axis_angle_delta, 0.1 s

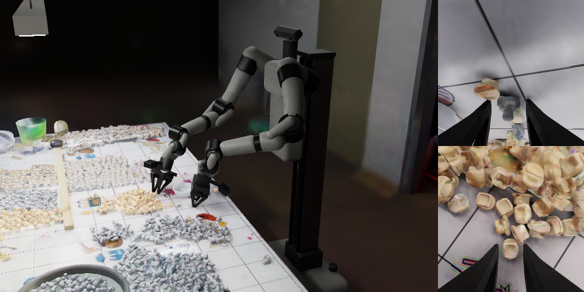R 574 39 19, 44 31 -84, 58 -81 0, 24. L 455 181 16, 25 -23 -94, 33 93 -14, 33. Camera 887 1715 825, -31 -89 -34, -95 33 0

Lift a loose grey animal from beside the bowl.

right position: 0.2 0.3 0.0; rotation: 0.72 -0.39 0.57 0.5; gripper: 2.4
left position: 0.0 0.0 0.0; gripper: 0.0
